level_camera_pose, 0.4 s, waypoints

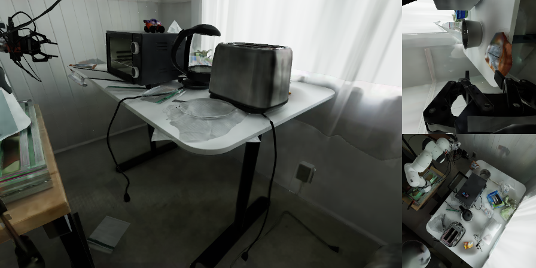R -733 124 1070, 69 22 69, -19 97 -12, 55. Camera 236, 1 49 87, 100 -2 0
R317531517569522569481597488055

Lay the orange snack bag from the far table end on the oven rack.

R316536516570524568483597483055
